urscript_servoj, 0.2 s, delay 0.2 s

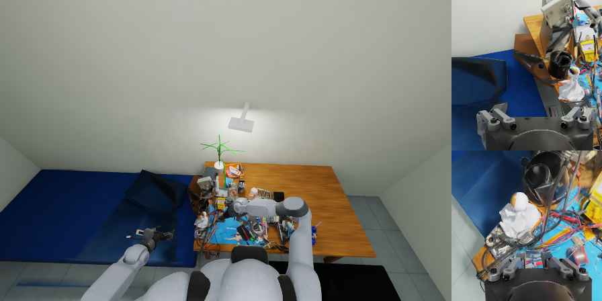R joints 22 74 -93 79 118 -28 -3, 452 105 93, 0 51 -86, 68 -63 -38, 26. L joints -15 30 83 -127 -72 14 -1, 337 406 246, 69 -16 -71, -23 -97 0, 90. Camera -48 72 1364, 69 -1 -72, 3 -100 3
servoj([0.3861, 1.2981, -1.6283, 1.3785, 2.0586, -0.4953, -0.0487]) # right
rq_move(182) # right
servoj([-0.2606, 0.5161, 1.4401, -2.2245, -1.2519, 0.2371, -0.0125]) # left
rq_move(1) # left

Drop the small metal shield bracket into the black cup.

servoj([0.3890, 1.2701, -1.6082, 1.4790, 2.0925, -0.4101, 0.0805]) # right
rq_move(190) # right
rq_move(0) # left
